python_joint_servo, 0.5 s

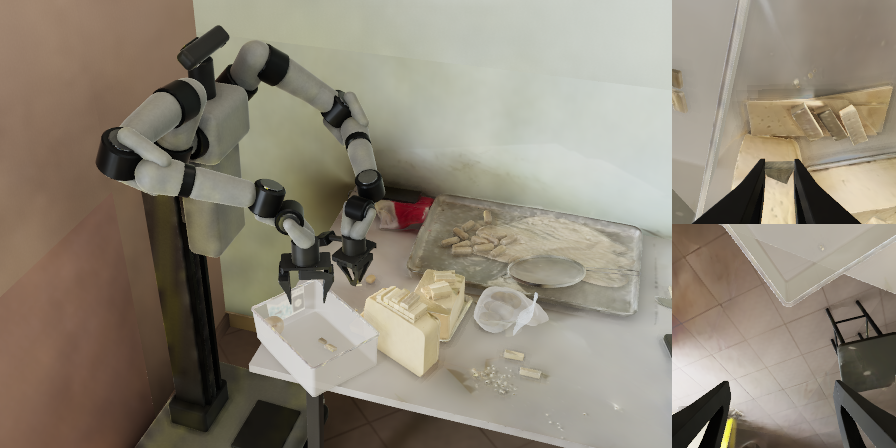R joints -70 85 -75 -124 -15 11 -70, 359 -296 274, 7 -13 -99, 92 38 1, 66. L joints -49 23 -67 -95 -51 -43 -74, 378 -35 133, 6 -1 -100, 27 96 1, 18. Camera 849 -1448 1317, -29 77 -56, 94 35 0
right.servo_j([-1.223, 1.487, -1.306, -2.170, -0.266, 0.188, -1.214])
right.gripper.move(0.066)
left.servo_j([-0.862, 0.397, -1.164, -1.650, -0.896, -0.752, -1.292])
left.gripper.move(0.018)

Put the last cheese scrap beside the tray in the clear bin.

left.servo_j([-0.848, 0.202, -1.198, -1.576, -0.871, -0.693, -1.380])
left.gripper.move(0.013)
